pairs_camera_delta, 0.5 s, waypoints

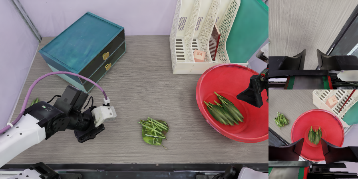R 377 0 563, -46 -14 88, 77 -55 32, 71. L -159 158 643, 43 33 84, 36 79 -49, 40. Camera 707, -2 -50 -86

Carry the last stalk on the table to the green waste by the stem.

R: position x=+0 y=+0 z=-1 rotation rx=+0.4 ry=-0.6 rz=+0.2 grip=+1 | L: position x=-158 y=+14 z=+3 rotation rx=-1.2 ry=-20.1 rz=-31.9 grip=-1
